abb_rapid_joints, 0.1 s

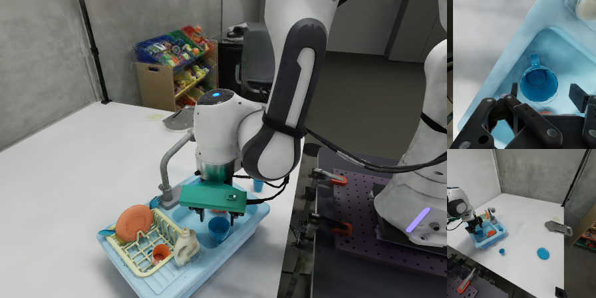R joints 10 28 4 -141 -10 168 106, 446 131 110, 0 0 -100, 99 16 0, 75. Camera 289 549 640, 26 -78 -57, -95 -32 0
MoveAbsJ [10.2,27.8,4.2,-141.2,-10.2,167.8,105.9], vmax, fine, tool0;
g_MoveTo 74.5;

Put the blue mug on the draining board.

MoveAbsJ [10.1,28.0,4.1,-141.1,-10.2,167.8,105.7], vmax, fine, tool0;
g_MoveTo 74.7;
